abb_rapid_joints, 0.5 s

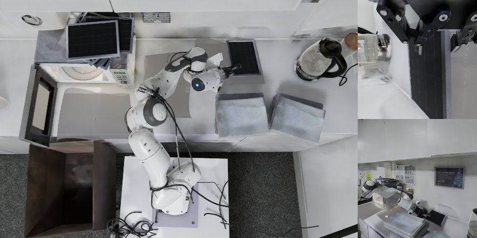R joints 39 59 -60 -105 133 182 42, 641 -319 51, 53 -67 -53, -4 60 -80, 50. Camera -14 3 1410, 25 -1 -97, 3 -100 2
MoveAbsJ [39.3,59.4,-59.9,-104.5,132.8,182.4,42.0], vmax, fine, tool0;
g_MoveTo 50.2;

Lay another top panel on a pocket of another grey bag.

MoveAbsJ [44.4,52.2,-58.7,-107.6,130.4,189.6,41.2], vmax, fine, tool0;
g_MoveTo 49.6;
